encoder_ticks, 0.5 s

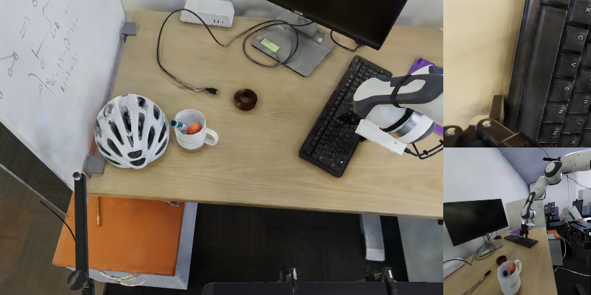R joints -33 64 17 -93 4 157 -8, 639 -147 15, 13 27 -95, 36 88 30, 88. Camera 101 256 965, 46 -1 -89, -2 -100 1
1668,2774,2246,988,2095,3831,1957,88

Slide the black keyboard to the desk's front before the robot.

1685,2760,2237,975,2102,3829,1984,88
